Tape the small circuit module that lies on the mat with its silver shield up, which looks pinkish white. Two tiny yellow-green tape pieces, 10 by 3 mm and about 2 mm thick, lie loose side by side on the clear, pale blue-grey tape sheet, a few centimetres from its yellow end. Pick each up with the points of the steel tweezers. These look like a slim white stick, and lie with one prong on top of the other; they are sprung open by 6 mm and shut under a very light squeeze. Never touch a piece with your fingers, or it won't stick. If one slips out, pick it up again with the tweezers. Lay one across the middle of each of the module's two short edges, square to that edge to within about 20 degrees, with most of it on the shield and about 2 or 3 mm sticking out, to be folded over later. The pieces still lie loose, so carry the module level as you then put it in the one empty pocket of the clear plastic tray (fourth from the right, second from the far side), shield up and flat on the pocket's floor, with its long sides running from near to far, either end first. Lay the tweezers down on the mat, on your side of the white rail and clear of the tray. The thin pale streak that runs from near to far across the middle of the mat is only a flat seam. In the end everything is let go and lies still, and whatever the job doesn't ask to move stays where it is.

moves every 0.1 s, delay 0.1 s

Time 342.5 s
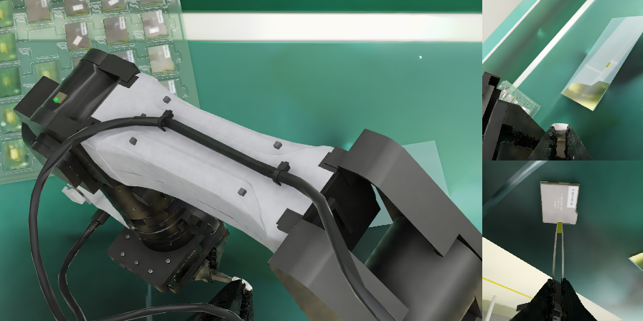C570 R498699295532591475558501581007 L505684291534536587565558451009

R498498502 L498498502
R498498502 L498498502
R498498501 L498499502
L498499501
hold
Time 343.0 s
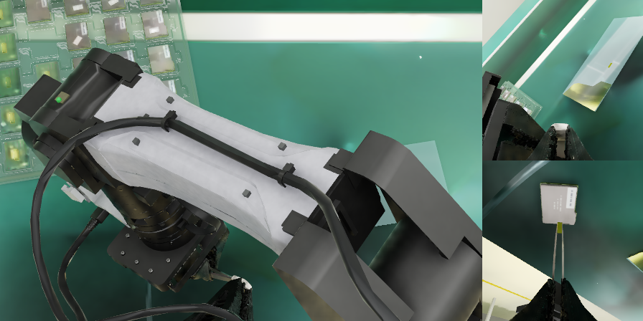C570 R498699295531592476558501581007 L505683291534534588565559452009

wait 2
R500500500
L500501500
R501502500
R501502499 L501502499
R501503499 L502503499
R502504498 L502504498
R502505498 L503504498
R502505498 L503504498
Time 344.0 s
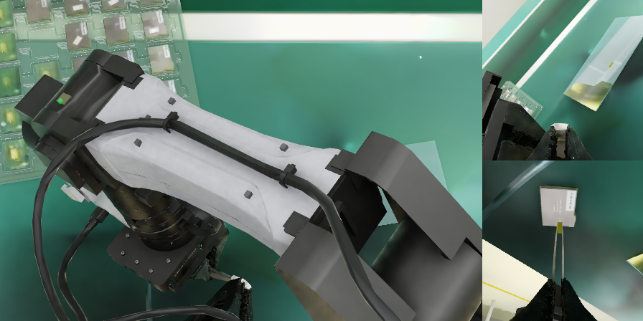C570 R498699295531592477558501581007 L505684291533534588564560453009

R502505498 L502504498
R502505498 L502504498
R502504498 L502503499
R501504499 L501503499
R501503499 L501502499
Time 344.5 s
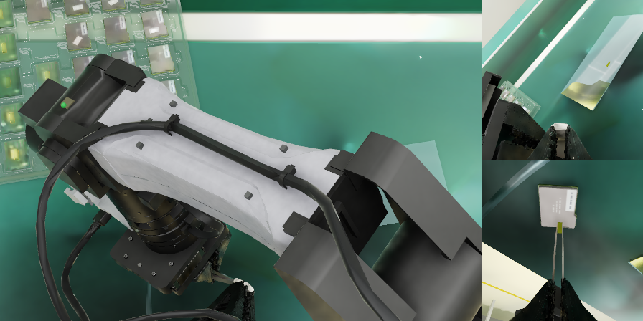C570 R498700295531592477558501581007 L505685291533534588564560453009

R501502499 L501502499
R501502499 L501502499
R501502499
hold
hold
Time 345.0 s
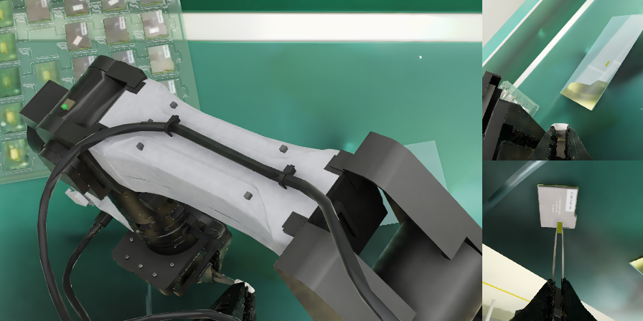C570 R498700295531592477558501581007 L505685291533534588565560452009

hold
hold
R500500500500500500506
R500501500499500500506
hold
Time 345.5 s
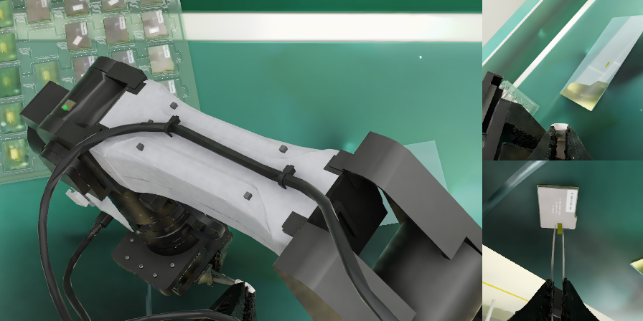C570 R498701295530593477558501581012 L505685291533533588566559453009

R502499498 L500502500
R502499498 L500503500
R503499498 L500503499
R502499498499500498511 L500503499
R502499498499500498511 L500503500
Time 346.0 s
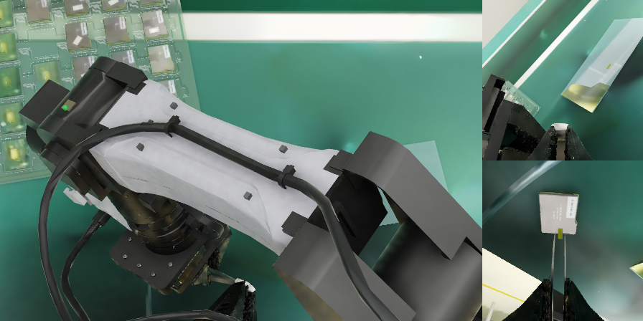C570 R498701295530593477558501581017 L505685291533533588566559453009

R503499498499500498506 L500503500
R503499498 L500503499
R502499498 L500502499
R502499499 L500502500
R502499499 L499502500
